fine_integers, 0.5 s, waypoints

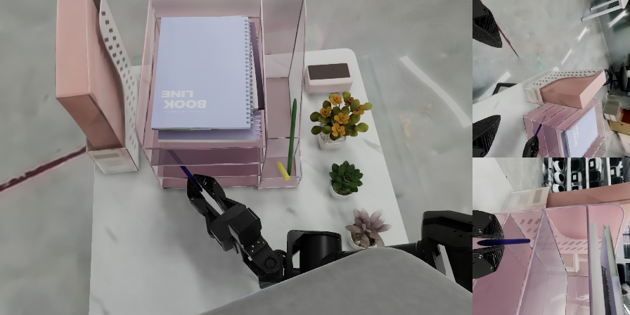R 449 88 97, 84 51 -19, 52 -85 0, 9. L 265 448 373, 75 -29 -59, -36 -93 -1, 92. Camera 142 33 885, 41 -4 -91, -11 -99 0
44909,8847,9667,-21108,-5909,-17345,877,26523,44821,37330,26203,-4976,13274,9240

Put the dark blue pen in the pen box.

44871,8547,10473,-21121,-5881,-17318,230,26523,44821,37330,26203,-4976,13274,9240
